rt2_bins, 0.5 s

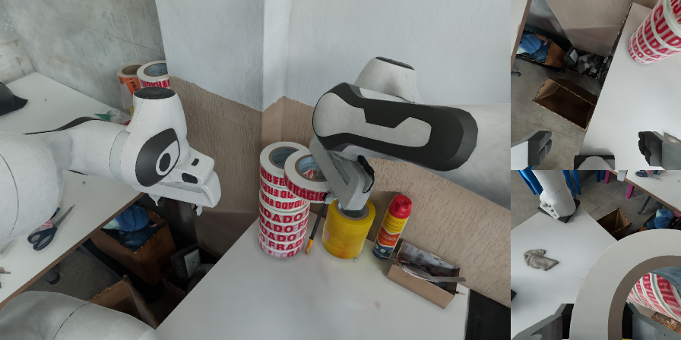R 393 -19 381, -14 25 -96, 89 46 -1, 33. L 323 295 318, -1 0 -100, -2 -100 0, 78. Camera -126 -6 873, 73 19 -66, 26 -97 0

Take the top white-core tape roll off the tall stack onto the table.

0 108 64 47 128 128 173 255 128 128 128 128 128 128 0
